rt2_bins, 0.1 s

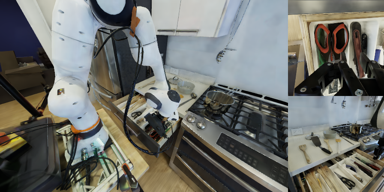R 360 -145 -21, 2 29 -96, -2 96 29, 27. Camera 16 -440 567, 52 63 -58, 76 -64 -2

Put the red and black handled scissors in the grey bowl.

0 127 129 127 128 128 128 172
